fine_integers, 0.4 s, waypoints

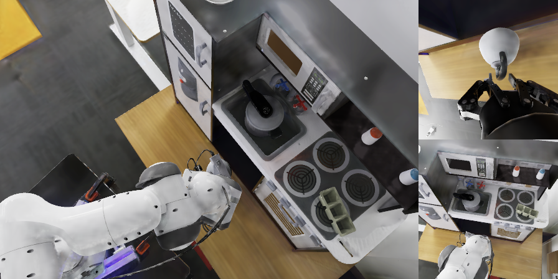R 472 -84 -399, 18 18 -97, -33 -91 -23, 50. Camera 269 -296 1056, 23 21 -95, 67 -74 0
47204,-8416,-39915,-28746,5284,-2191,5039

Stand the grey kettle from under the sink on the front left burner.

47266,-8688,-40261,-28806,5276,-2297,651
